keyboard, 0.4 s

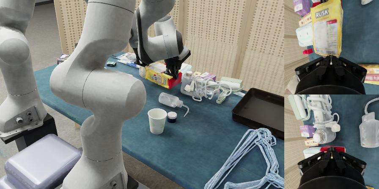R 170 561 1112, 26 93 27, -65 38 -66, 1. L 32 562 1220, 30 93 22, -65 37 -67, 1. Camera 653, 0 52 86, 100 -1 0

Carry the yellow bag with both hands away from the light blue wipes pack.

R> a2 r7 s3 x1 L> a3 r7 s3 x1
